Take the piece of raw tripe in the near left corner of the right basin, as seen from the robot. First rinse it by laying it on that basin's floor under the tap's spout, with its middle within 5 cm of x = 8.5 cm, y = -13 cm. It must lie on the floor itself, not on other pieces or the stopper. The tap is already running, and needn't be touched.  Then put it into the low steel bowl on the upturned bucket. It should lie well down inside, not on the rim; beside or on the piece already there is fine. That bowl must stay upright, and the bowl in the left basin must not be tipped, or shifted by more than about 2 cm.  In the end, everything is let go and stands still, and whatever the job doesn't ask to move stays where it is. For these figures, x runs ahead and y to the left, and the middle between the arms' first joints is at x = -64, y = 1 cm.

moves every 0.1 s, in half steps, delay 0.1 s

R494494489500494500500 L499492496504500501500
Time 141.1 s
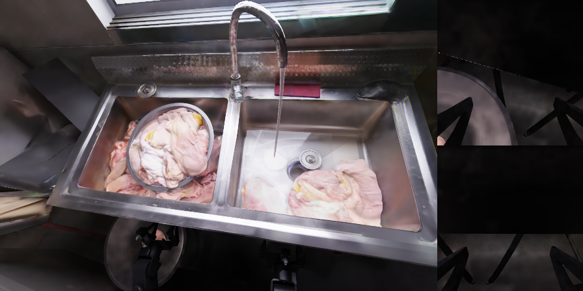C561 R522707262511537592599503488099e518717144 L413711276516540590595470496099e395718160

R486492476498488500500 L501488492506500501500
R482482460498482498500 L500478484509500503500
R480480448498478498500 L498472476511500504500e466490477
R480470446498474498500 L497466468513500504500e461486470
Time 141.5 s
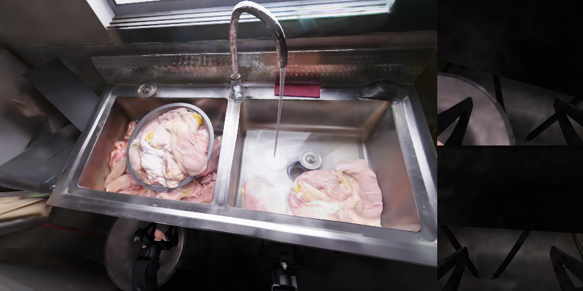C561 R518705258501538593600504498099e522715141 L412707276515534593595470496099e394717159

R478462449497472496500 L503462467515504506500
R475452453497470496500 L499456466519500503500
R473450456497470496500 L501456465519500503500
R474446460497468494500 L500454462517500505500e476484463
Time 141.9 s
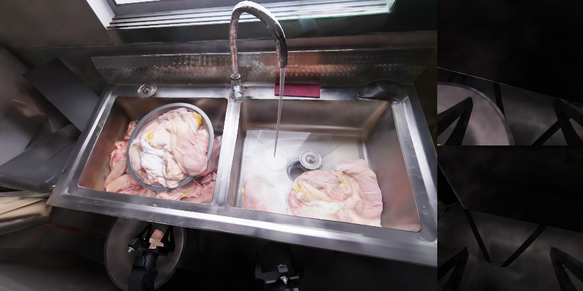C561 R512698249481540590598505518099e533710135 L411700271513523596596473493099e390715153

R472444462497466496500 L498450464519500505500e475484467
R473438468499466496500 L500444464521502505500
R474434474501466494500 L497446464519500505500
R473428480503466493500 L497444466521498505500
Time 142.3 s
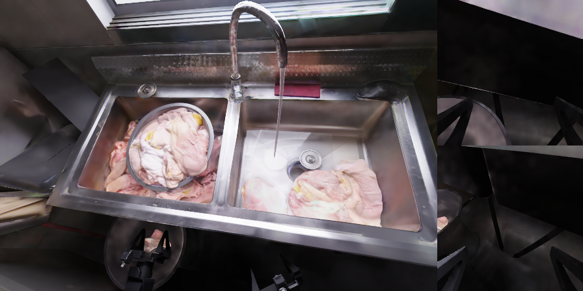C561 R505689241460545580591508541099e547703137 L410690266511509599597476491099e388713148

R475430480501466494500e557480558 L497442468521498505500
R475430482501468496500e552480565 L500442472521498503500e485488482
R476428486503470495500 L498436474523498503500e482490489
R478432485503470493500 L503436477525500502500
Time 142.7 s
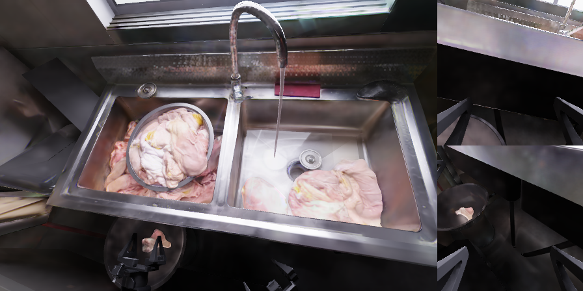C561 R499677237442548566578509562099e559699148 L409678261509493599597479490099e387711144

R476434489503470493500 L499434482527498504500
R476438491501472494500e572436588 L498436488525498504500
R477436495501472494500e576418589 L499432492527498502500
R483442495498474490494 L497426496531496501500
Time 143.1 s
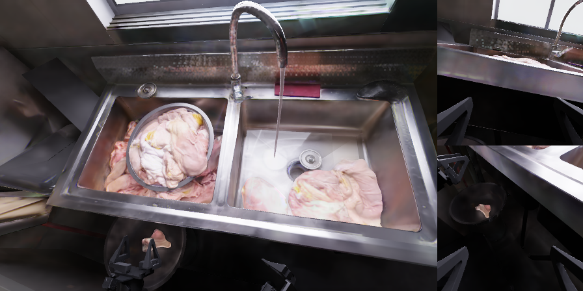C561 R495665234431550552564510576099e570690165 L408667258506477597598483490099e387711145

R482440501499478492494 L500420500533496501500
R481440505497480494493e538424589 L498422502533496501500
R483442511497482494500e539410583 L498422502533496501500e493518558
R495454521494490487495 L497424505533496503500e492518564
